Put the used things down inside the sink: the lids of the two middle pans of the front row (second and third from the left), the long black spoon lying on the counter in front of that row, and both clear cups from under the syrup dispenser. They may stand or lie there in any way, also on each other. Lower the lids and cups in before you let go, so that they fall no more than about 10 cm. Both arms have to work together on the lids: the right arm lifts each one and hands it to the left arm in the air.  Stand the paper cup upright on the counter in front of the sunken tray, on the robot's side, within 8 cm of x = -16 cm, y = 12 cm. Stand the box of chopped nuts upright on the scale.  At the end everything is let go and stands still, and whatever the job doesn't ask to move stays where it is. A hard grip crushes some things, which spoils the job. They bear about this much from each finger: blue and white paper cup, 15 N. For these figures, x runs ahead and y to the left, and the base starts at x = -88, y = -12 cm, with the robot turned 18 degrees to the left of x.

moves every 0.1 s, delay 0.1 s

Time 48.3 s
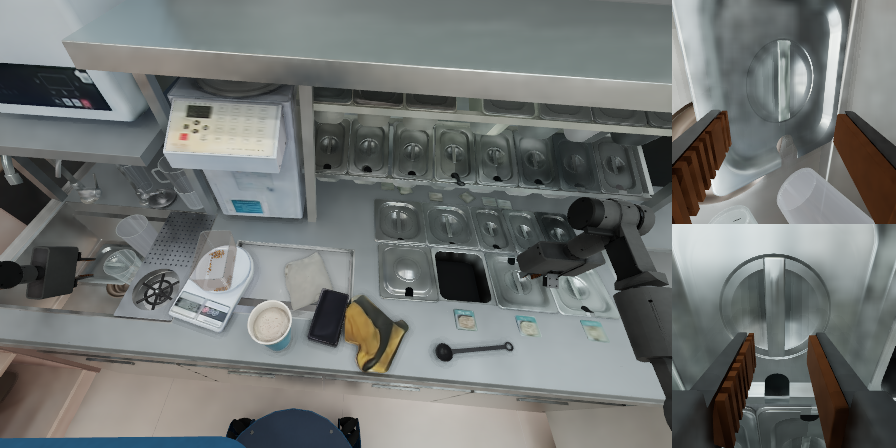C554 R635669330501599511400500508023 L310707351503584554506446584045 E500540

hold
hold
hold
hold
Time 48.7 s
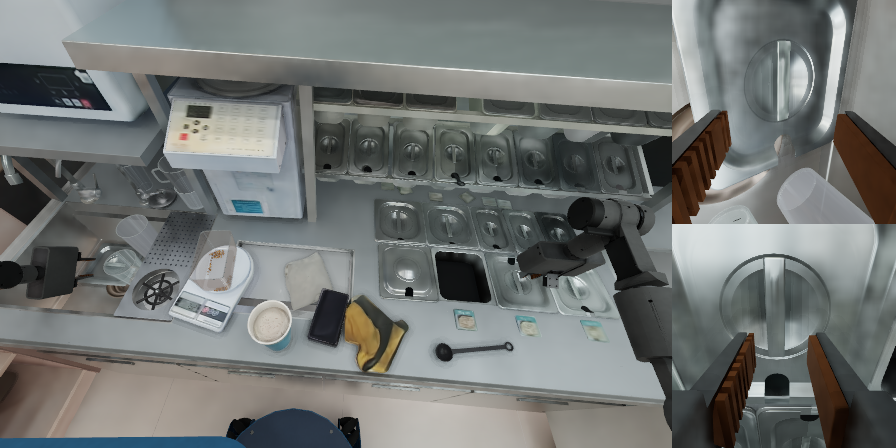C554 R635669330501599511400500508023 L310707351503584554506446584045 E500540

R502511501 L500489493
R504521502 L499477486
R503526502 L498462483500502501500
R501527503 L502451484500504500500
R500520502 L504446488501505500500
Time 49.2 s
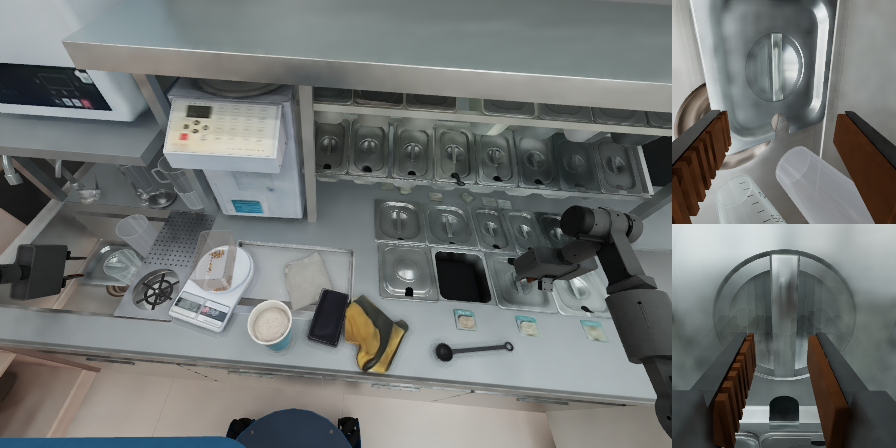C554 R636677331501599512400500508023 L311695346505584554509446584045 E500540

R500512501 L506444492501506500500
R500505501500500500477 L508444494500507500500
R500502500500500500477 L510444494500507500500
R500500500500500500488 L516446493500509500500
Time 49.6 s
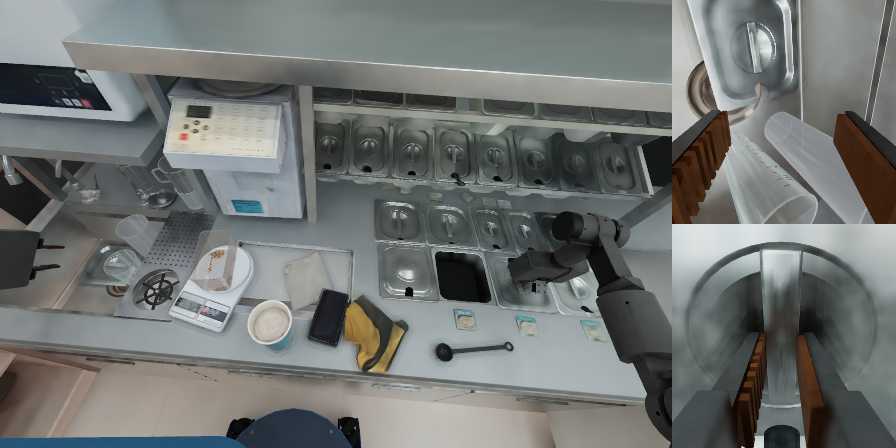C554 R636682332501599512400500508013 L314671342510584553516446583045 E500540

R500500500500500500487 L521448492501511500500
R499491500500500500487 L528452492501513500500
R499481500 L532456492500515500500
R495471498 L529465494500513500500
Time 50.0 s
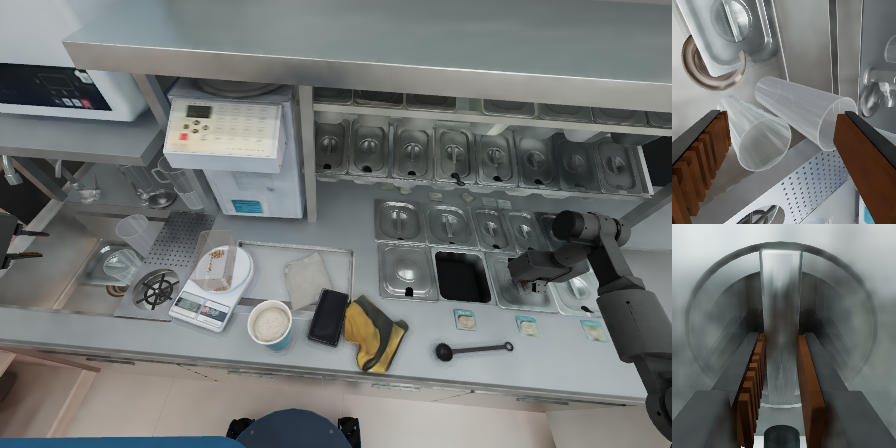C554 R636680332501599511400500508013 L324650339519584551531446578045 E500540

R490464496 L524473495500510500500
R491468496 L512486497500505500500
R493475496 L503496499
R497487498
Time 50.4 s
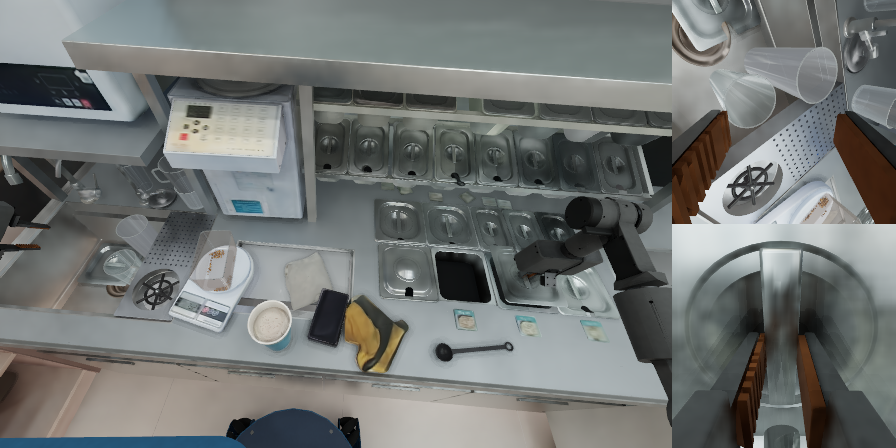C554 R632667330501599511400500507013 L332641337525584548540446574045 E500540

R500496500
hold
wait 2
R484495497500500501490
R468491494500500502490
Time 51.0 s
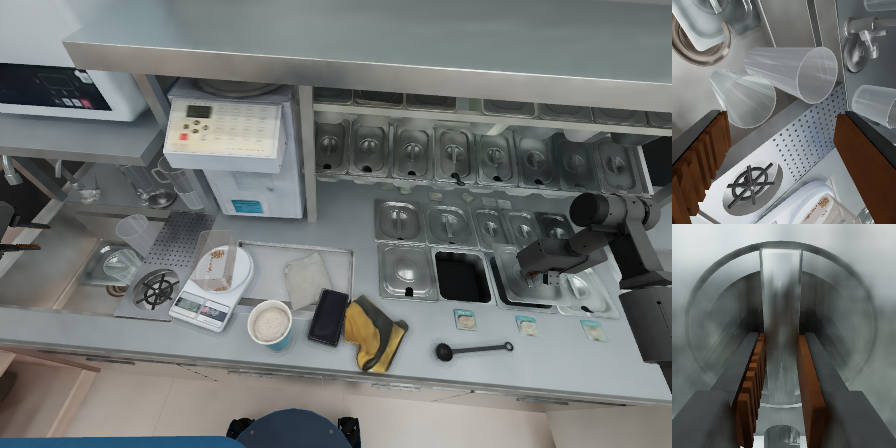C554 R631664330501599511400500508013 L332641337525584548540446574045 E500540

R455486491501500504490
R447483489501500505490
R444483488500499505490
R443483488500499504490
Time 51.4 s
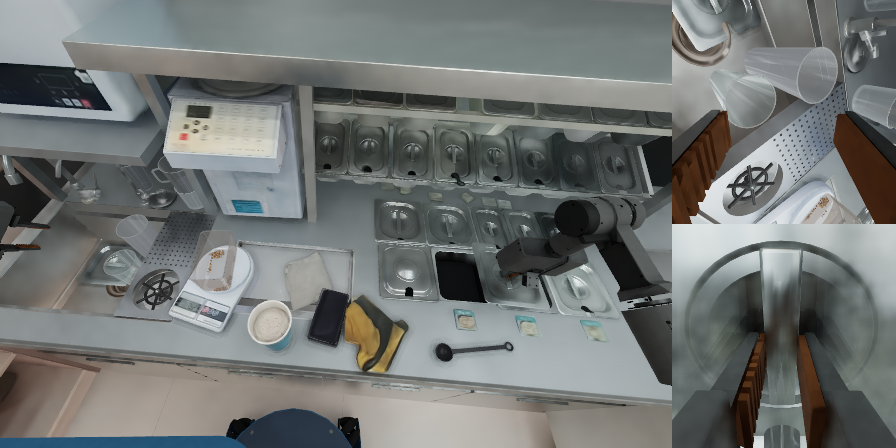C554 R611659326495599512401494508013 L332641337525584548540446574045 E500540

R442483489501499504490
R442482489501499505490
R442482489500499505490 L515494497500505499500
R442483489500499504490 L531488493500510499500
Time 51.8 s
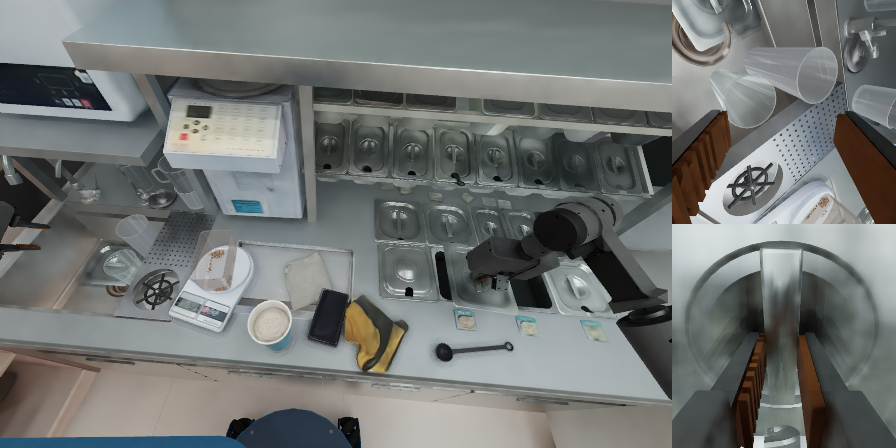C554 R586651320488598512401487509013 L333641337526584548540446574045 E500540

R442483489501499504490 L545483489501514499500
R441482488501499505490 L554480487501517499500
R441482489501499505490 L557479487501518499500
R441483489501499505490 L558478487501519499500
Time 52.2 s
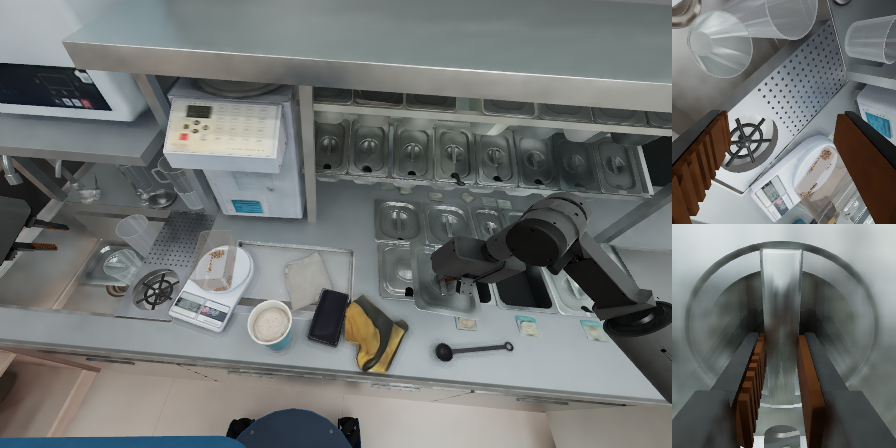C554 R562644315481597513402480508013 L353634333537583542554444563045 E500540

R441483489500499504490 L557478486500519499500
R441482488500499504490 L558478486500519499500
R440483490501499505490 L558478486501519499500
R440485492501499506490 L557479486501520499500
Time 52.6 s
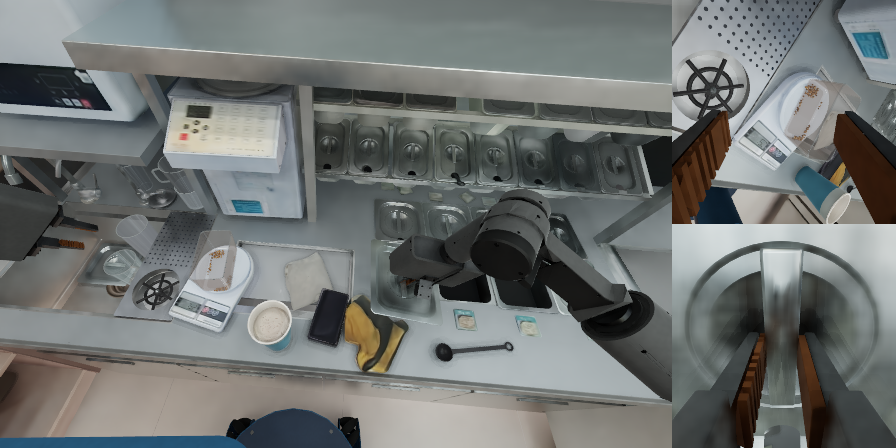C554 R537637311474596513404473508013 L377625327549582530569443545045 E500540

R440486493501499506490 L557479486501520499500
R439487495501500506490 L558478486501519499500
R438489498501500507490 L558478485501519499500
R438490499500499508490 L557479485500519499500
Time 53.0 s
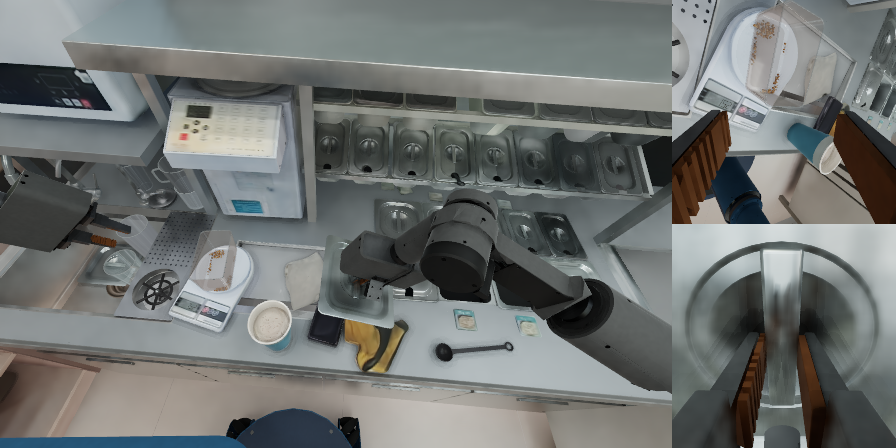C554 R511631308465593515407464508013 L402615321557581516578441522045 E500540

R438491501500499509490 L558479486500518500500
R438492503501499509490 L559479486501518500500
R438494505501499509490 L560484487501515499500
R438495505501499509490 L560489488500511499500
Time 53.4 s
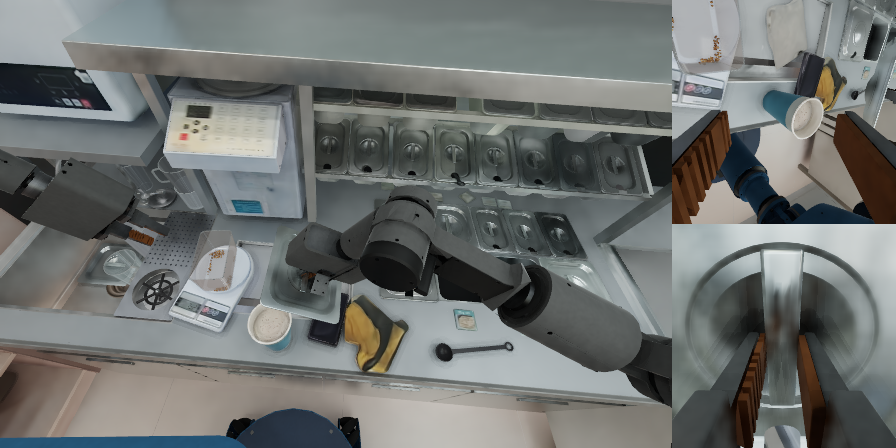C554 R485627310453587515413452507013 L426607316560580501580440501045 E500540

R449496504501500508490 L550495491500507500500
R460497504500500506490 L541500494
R479499502500500503490 L522501498
R494500499 L506500499
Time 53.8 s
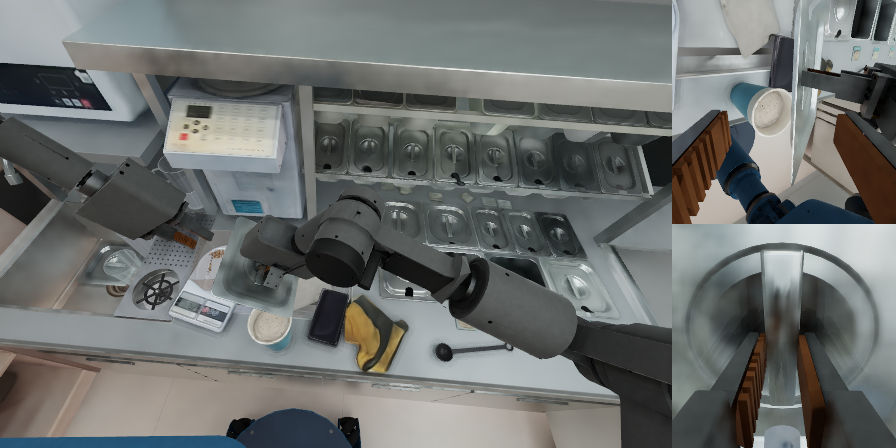C554 R466625312445582516418443506013 L445605313560580496580440494045 E500540

hold
hold
hold
L505509499
L510518499
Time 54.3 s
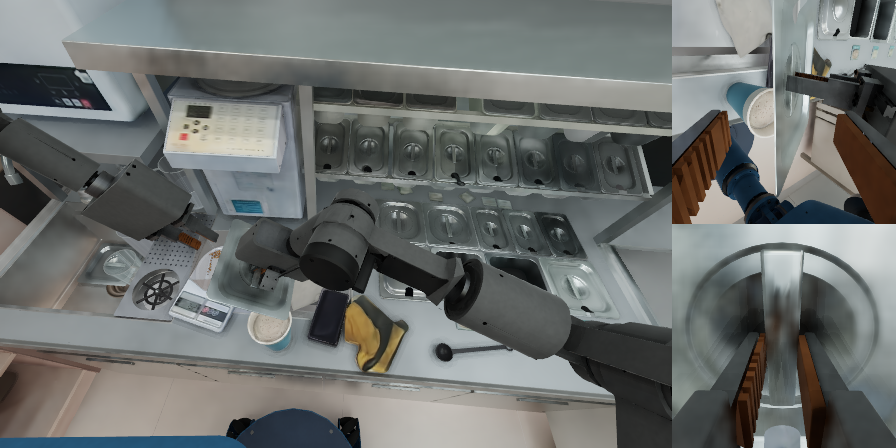C554 R465626311444582515418443506013 L447606313560580496580440494045 E500540

L515524499
L518526499
L515521498
L511515498
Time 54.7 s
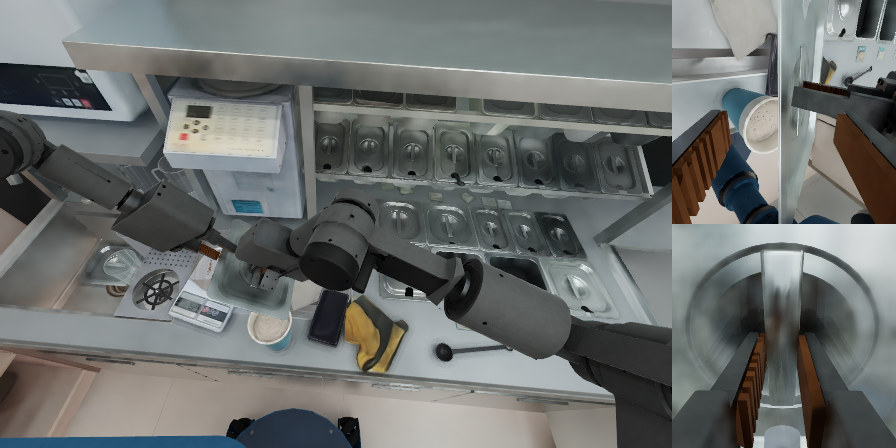C554 R465626311444582515418443506013 L452615313560580496580440494045 E500540

L505507499500500500460
L501502500500500500460
L500500500500500500481
L500499500500500500492
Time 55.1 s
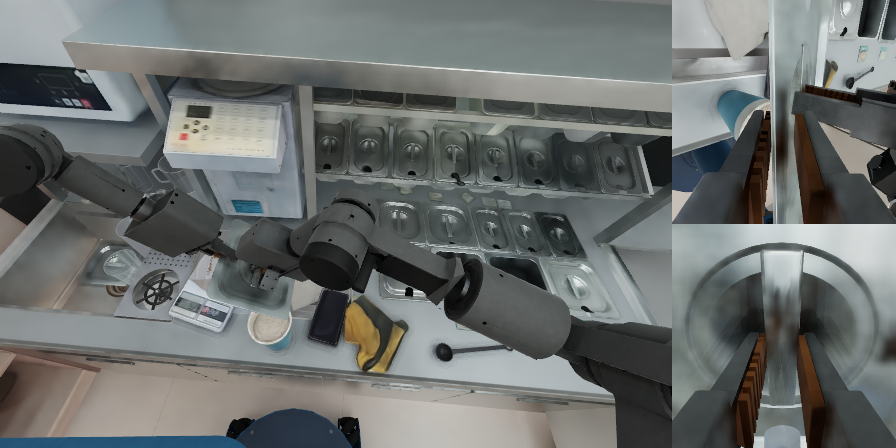C554 R465626311444582515418443506013 L455617312560580496579440494010 E500540

L500500500500500500492
L500500500500500500492
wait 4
R500500500500500500514
R500500500500500500510
hold
hold
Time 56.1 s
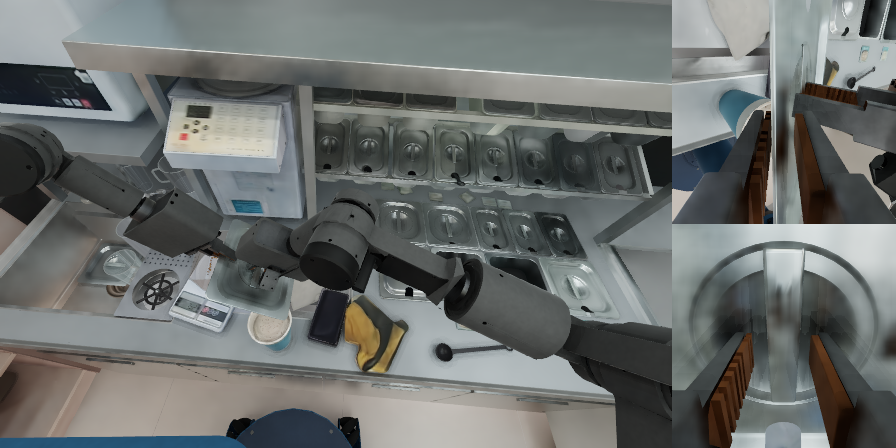C554 R465626311444582515418443506024 L454618312560580496580440494010 E500540

hold
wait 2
R509488498
R518475495
R536485489502490498500 L483499504500495500492
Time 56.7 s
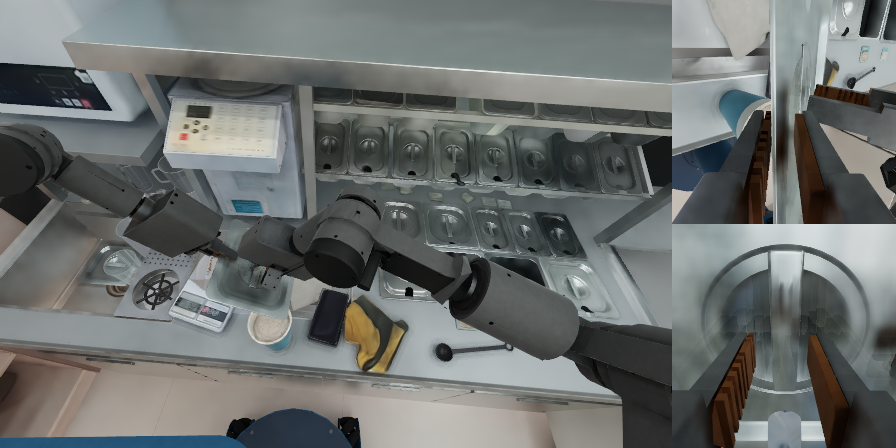C554 R467623311444582515418443506023 L454618312560580496580440494010 E500540

R550501483504481495500 L467499507500490500492
R556513483504478493500 L450499512500485500492
R556519482504476493500 L439498513500482500492
R556521482504476493500 L435498514501480500492
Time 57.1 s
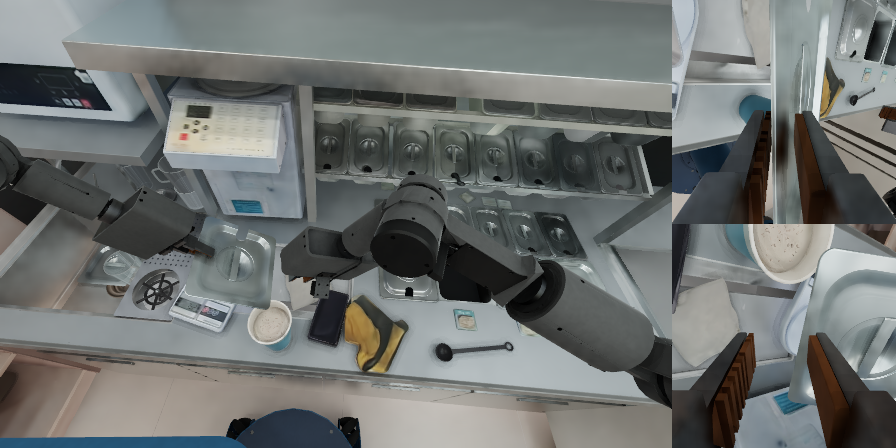C554 R488624304448585505416450478023 L439618315559580505580440508010 E500540

R557520482504475493500 L435499514501480500492
R556521482505474492505 L434500514500481500492
R556521482505475492505 L435501514500481500492
R556521482504475492500 L436504514500481500492
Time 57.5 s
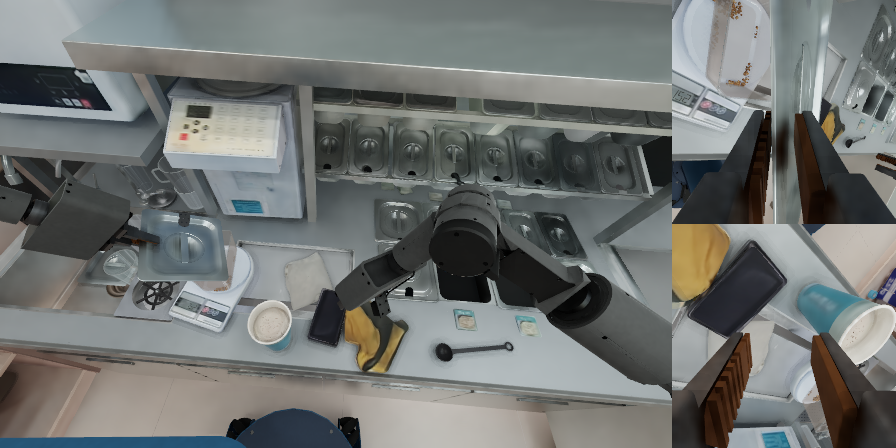C554 R512633296459591493427463443027 L412618321555580522575441530010 E500540

R556521482504475492500 L435506514500481500492
R556522484505476493500 L435508514500481500492
R556523486505476493500 L436510514499481500492
R557524488504477493500 L437513514499481500492
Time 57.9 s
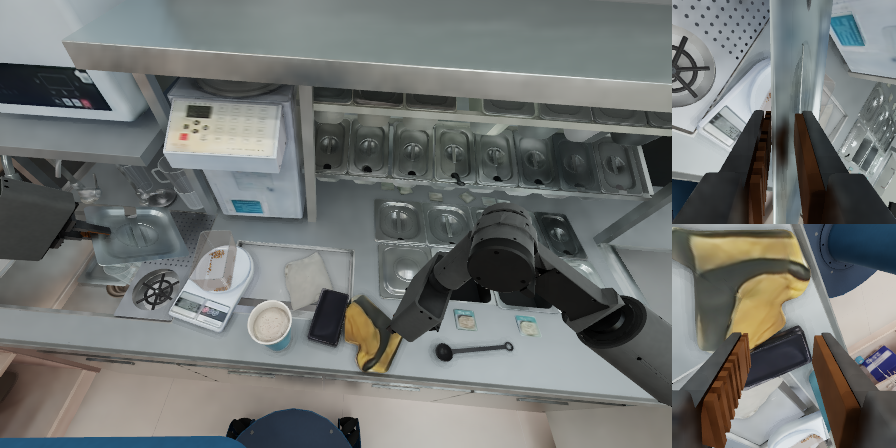C554 R536642289474596487451475416027 L384620327546581537563441550010 E500540

R557524491504478493500 L437514514499481501492
R557526494504479493500 L437515514499480501492
R557527496504479493500 L437516514499480500492
R556527499504480494500 L437516514499481500492
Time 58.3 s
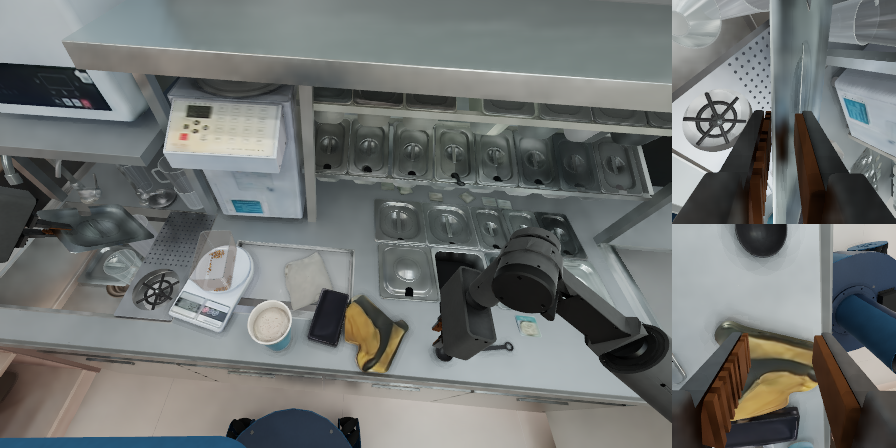C554 R560653285488598487482485403027 L358626332533582547547442567010 E500540

R555528501504481494500 L438516514499481501492
R545524502503485495500 L439518514499481501492
R536519502502489496500 L439520513499482501492
R519510501501494498500 L445530513499483501492
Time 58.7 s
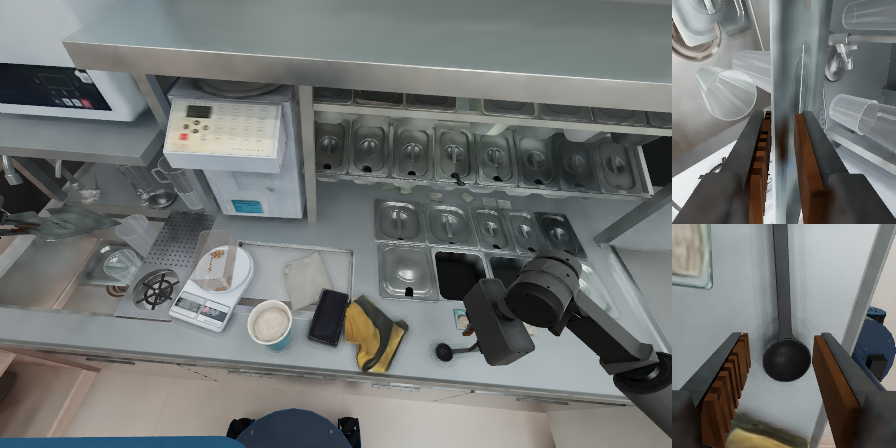C554 R581663286499600490507491401027 L331634338518583553527444578010 E500540

R505503499 L450539513499485500492
L462549512499488500492
L473557511499491501492
L485562509499495501492
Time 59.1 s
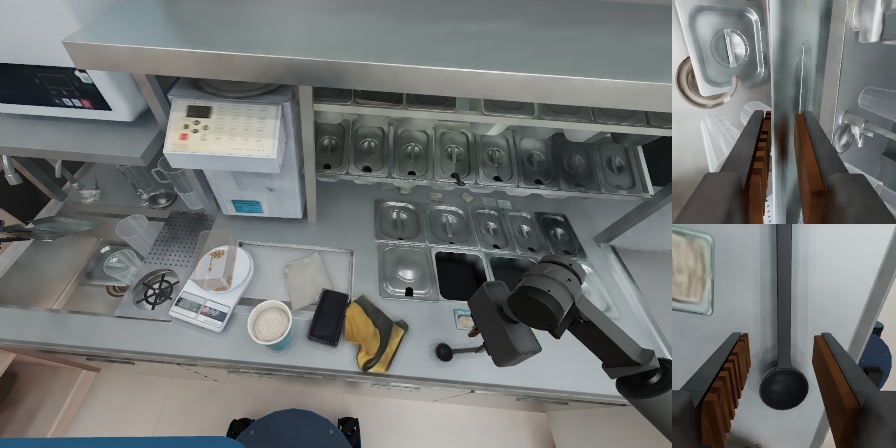C554 R584665286501600491510491401027 L312652344507583555511445583010 E500540

L493564507499497500492
L499565506
L500565506499499500492
L501562505
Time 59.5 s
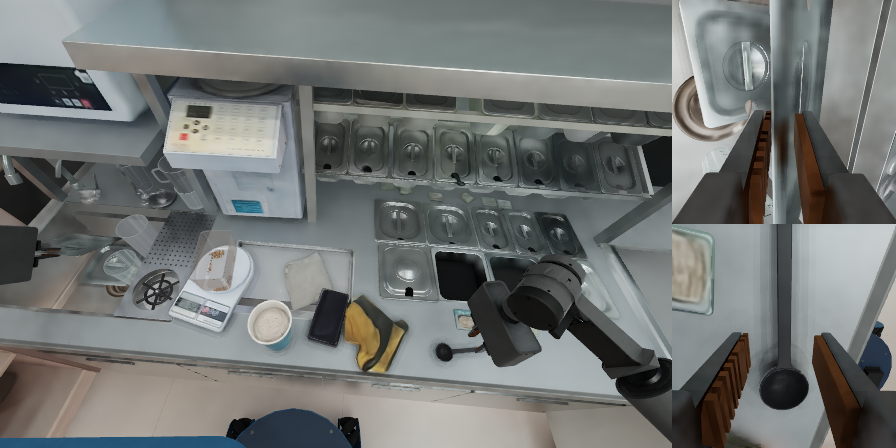C554 R584665286501600491510491401027 L309679347504584555507445583010 E500540

L502560505499499500492
L501543503
L502528500
L501512500501500500536
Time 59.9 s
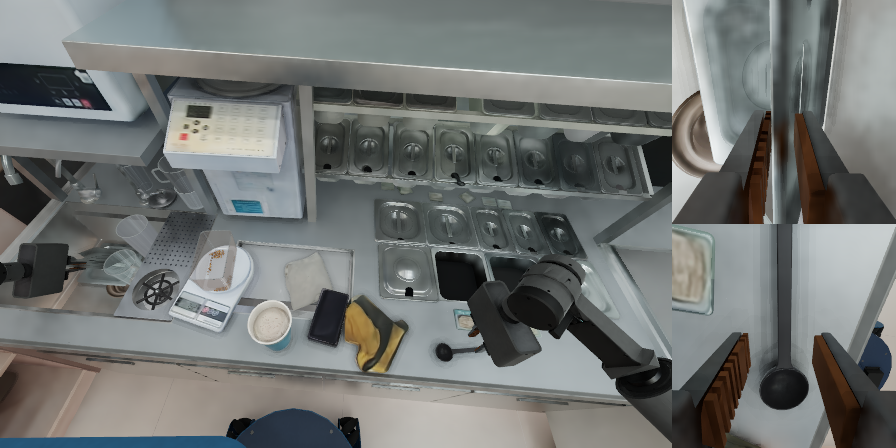C554 R584665286501600491510491401027 L309700349503584554506446584010 E500540

L500503500500500500536
L499500500500500500517
hold
hold
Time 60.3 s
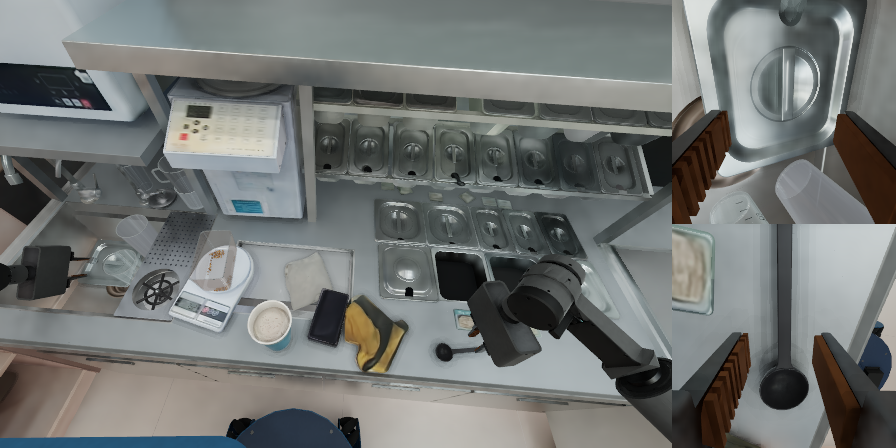C554 R584665286501600491510491401027 L309702349503584554506446584045 E500540

hold
hold
hold
hold
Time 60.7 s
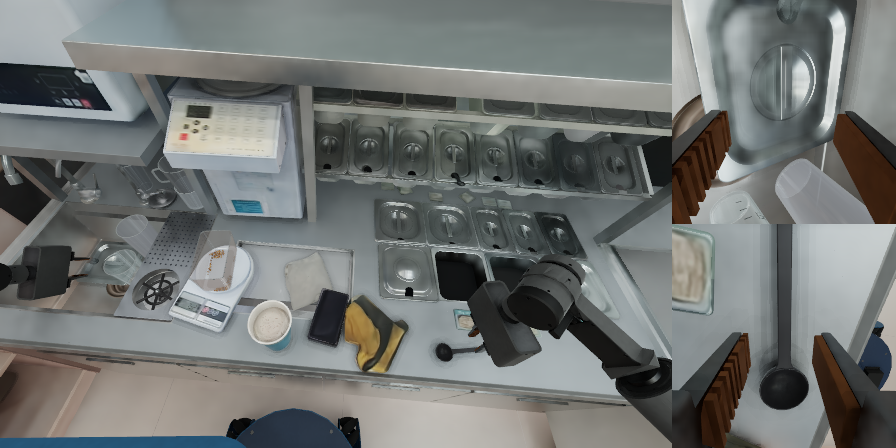C554 R584665286501600491510491401027 L309702349503584554506446584045 E500540

hold
hold
R499510499 L500486492
R497520497 L499473484
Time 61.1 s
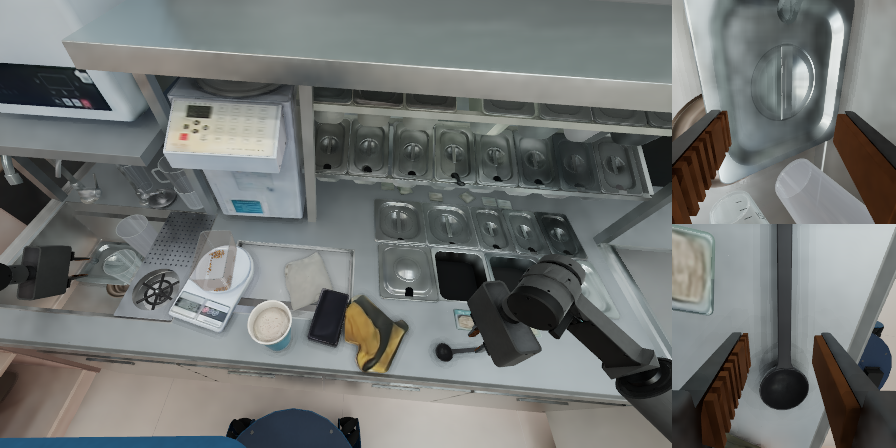C554 R584666286501600491511491401027 L310701348504584554507446584045 E500540

R498525497 L499457483500503500500
R500526497 L504445486500505500500
R501519498 L508439492500507500500
R501512498 L510438495500509500500
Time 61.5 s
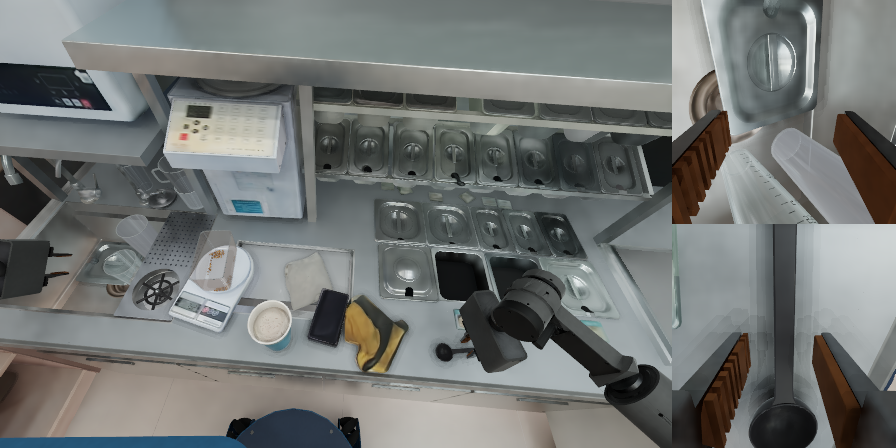C554 R583675285501600491511491401027 L312682342507584553511446584045 E500540

R500506499500500499472 L517439496501510500500
R500502500500500499472 L522441495501511500500
R500500500500500500492 L529446493500514500500
R500500500500501500492 L534449492500516500500
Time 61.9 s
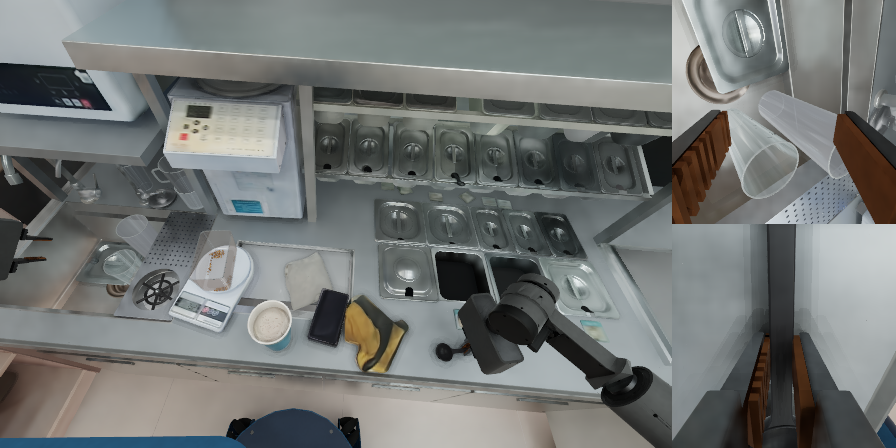C554 R583677285501600491511491401009 L319657340515584552525446580045 E500540

R499490500500501500492 L532460493500514499500
R499481500 L526469494500511499500
R495471498 L514484497500506500500
R491464495 L504496500
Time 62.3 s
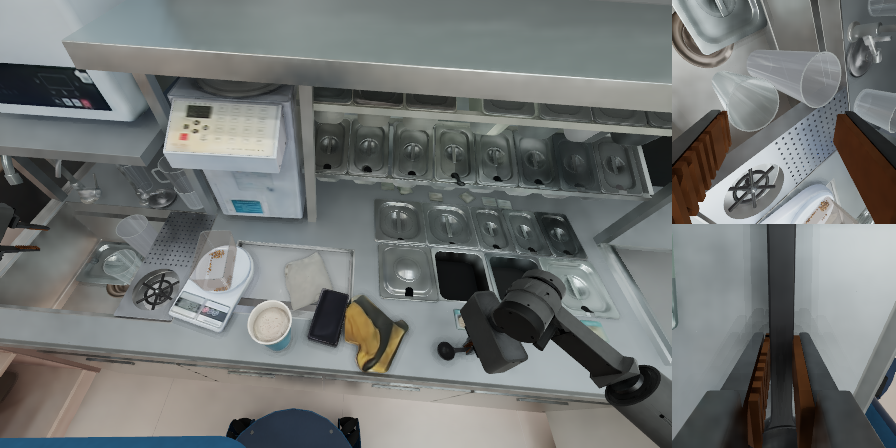C554 R583672284501600491510491401009 L331642337525584548539446574045 E500540

R491468496
R492475497
R495487498
R499496500
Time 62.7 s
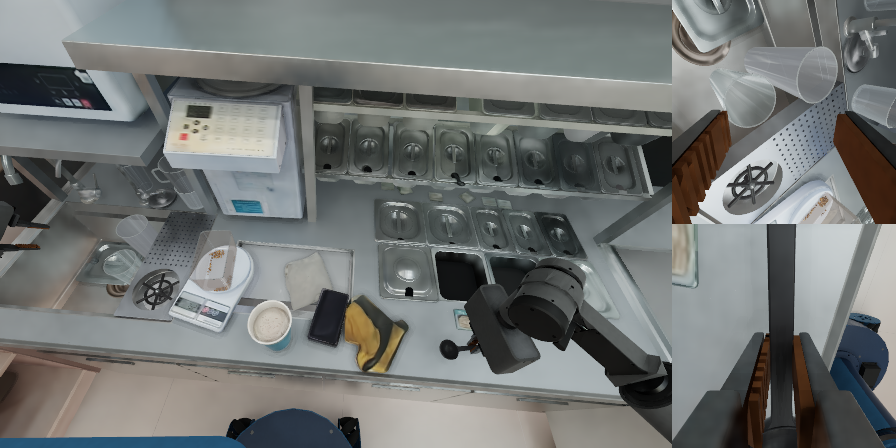C554 R579661283501600491510491401009 L332641337526584548540446574045 E500540

R500500500
hold
R486493506498505502492 L517496494501504499500
R472486512496510504492 L534492488502509498500
R458480518494515506492 L548488483502514497500
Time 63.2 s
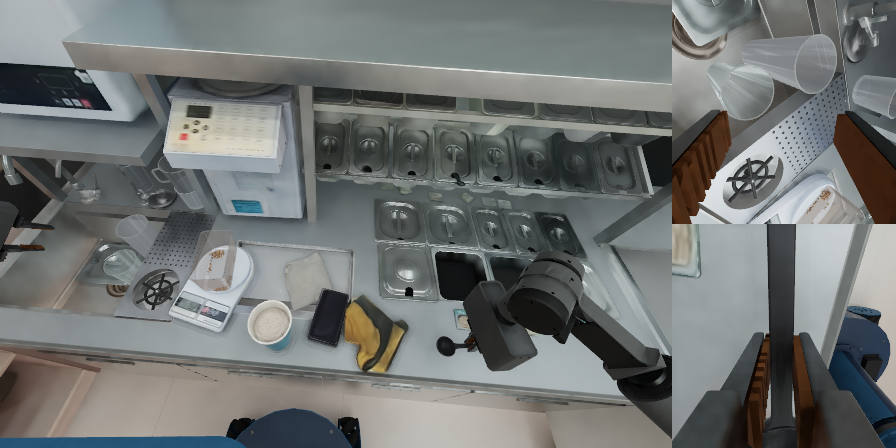C554 R576658284499599489504489401009 L337640336528583547543445572045 E500540

R449476522493519507492 L557486480502517496500
R445474523493519507492 L561485479502518496500
R445474523492520508492 L560485479502518496500
R445474523492520508492 L560485479502519496500
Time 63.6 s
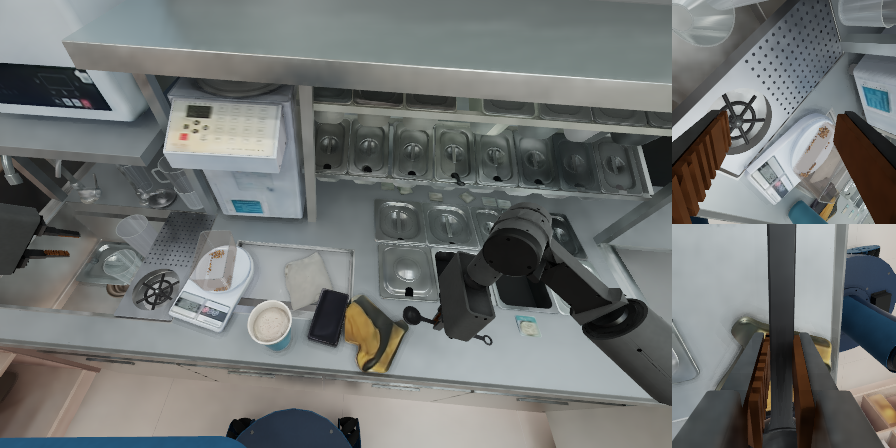C554 R555648293484597481477477405009 L361635328544580541556440558045 E500540

R445474523493520508492 L561485479502519496500
R444475522493521508492 L561485479502519496500
R443477521492521508492 L561485479502519496500
R442479520491522508492 L562485479502519497500
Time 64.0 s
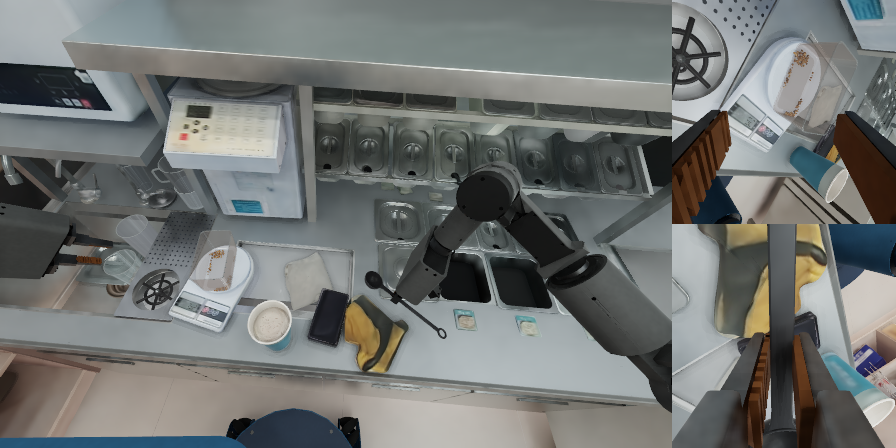C554 R531638303466591478451463421009 L387628319559576528566435538045 E500540

R441481518491523508492 L562485479502519497500
R439483516492523509492 L562485479502519496500
R439485515492524509492 L561485479502518496500
R438488513491525509492 L561486478502518496500
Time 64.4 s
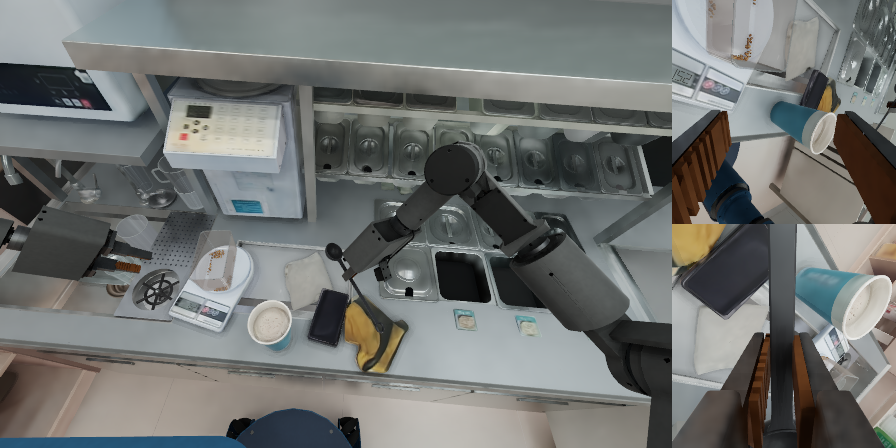C554 R506630311448583482433447448009 L414622311568572513570431516045 E500540

R437490512491526510492 L562486478502518496500
R438492510491526510492 L563489481501515497500
R439493509491526510492 L563491484501511498500
R448495507493521508492 L554495489501506499500
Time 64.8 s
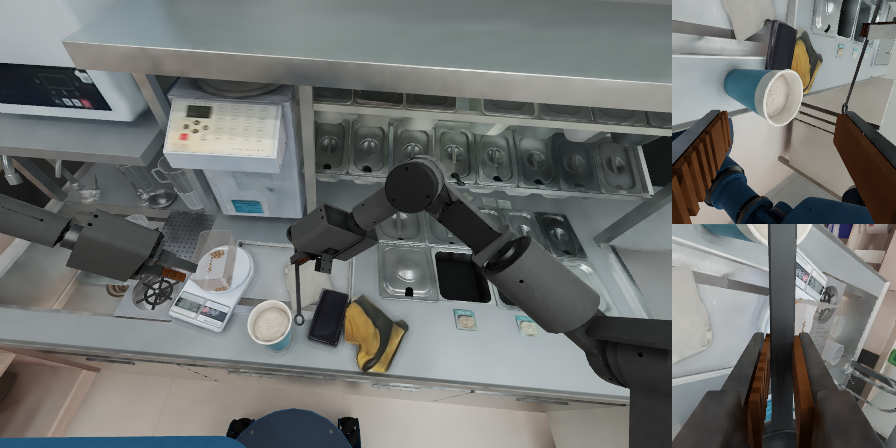C554 R479625316432573496428432486009 L440616303573568498568427498045 E500540

R459497505494517506492 L544499493
R478499502497509504492 L523500497
R494500500 L506500499
hold
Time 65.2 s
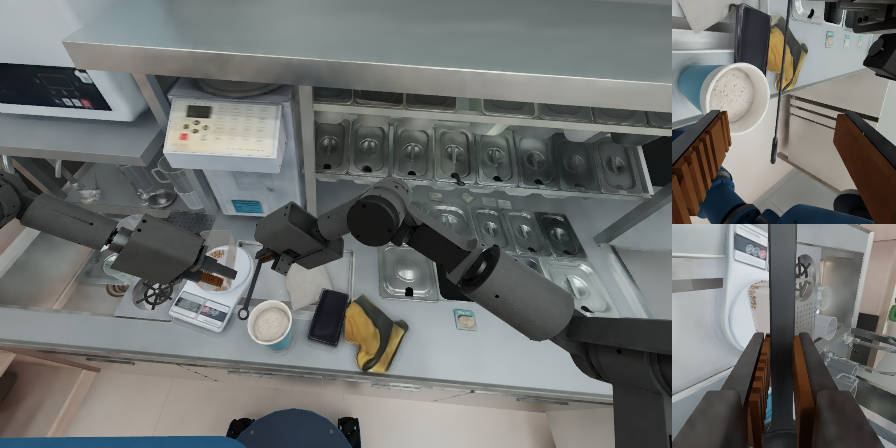C554 R465624317426567505433426505009 L455616301574567496567426495045 E500540

hold
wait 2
L507508499
L514515498
L520521497
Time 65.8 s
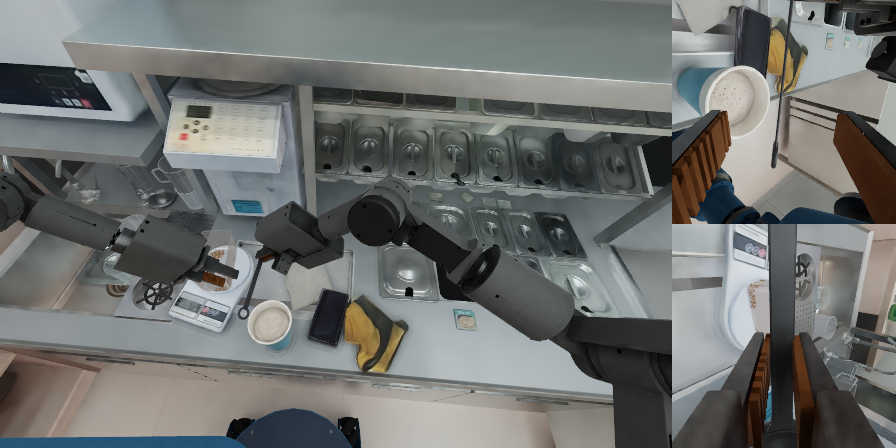C554 R465624317426567505433426505009 L457617301574567496567426495045 E500540

L523523498
L519518498
L514512498
L507506499500501500460
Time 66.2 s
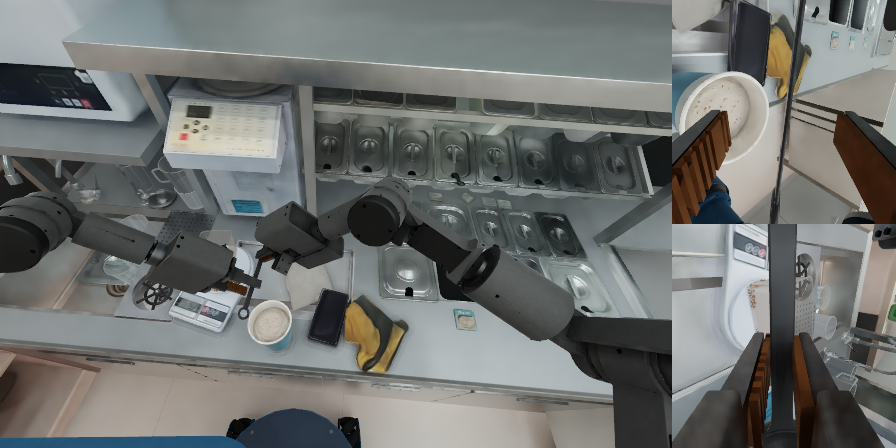C554 R465624317426567505433426505009 L465625300574567496567426495045 E500540

L502502500500501500460
L500500500500500500481
hold
hold
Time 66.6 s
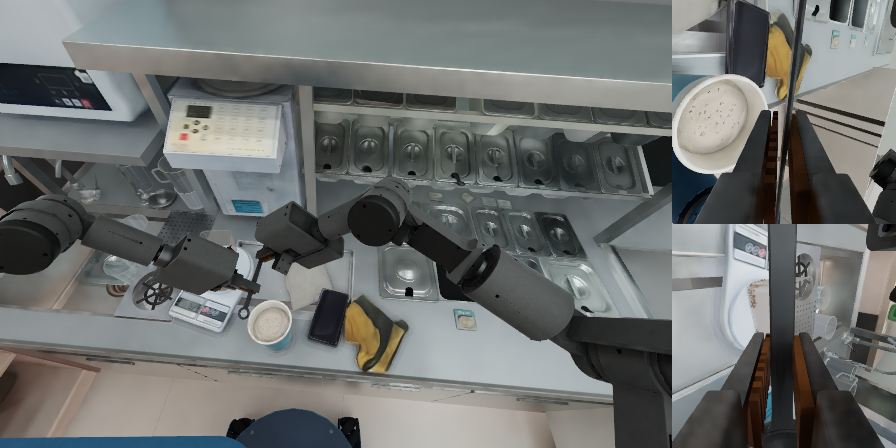C554 R465624317426567505433426505009 L466626300574567496567426494004 E500540

hold
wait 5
R500500500500500500522
R500500500500500500522
R500500500500500499508
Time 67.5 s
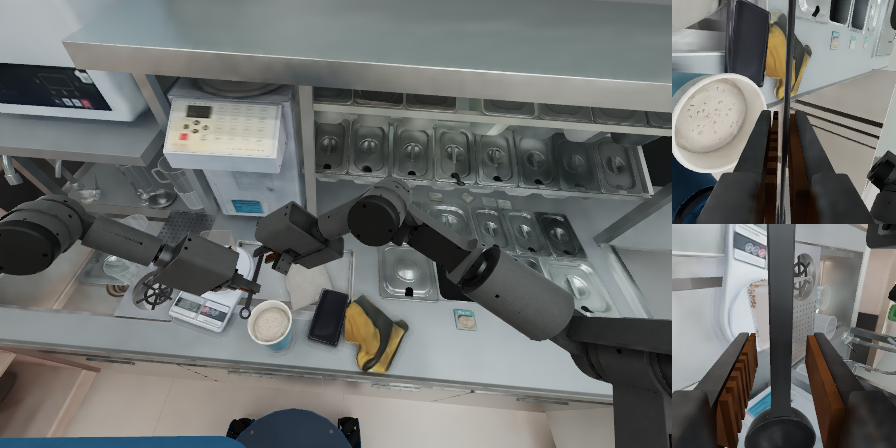C554 R465624317426567505433426505025 L466626300574567496567426496003 E500540

hold
hold
hold
R511490499
R522481498
